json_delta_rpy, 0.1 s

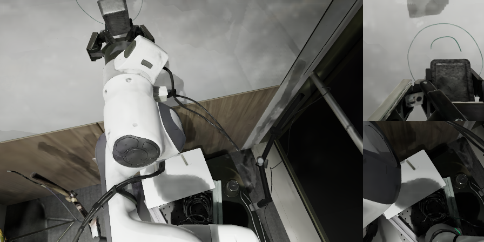R 495 88 695, 99 -3 -11, 3 100 1, 52. Camera 15 69 1047, 48 -13 -87, -27 -96 0

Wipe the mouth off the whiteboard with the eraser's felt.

{"arm": {"position": {"x": 0.0, "y": 0.1, "z": -0.6}, "rotation": {"roll": 0.0, "pitch": 0.3, "yaw": 0.0}, "grip": 0.14}}
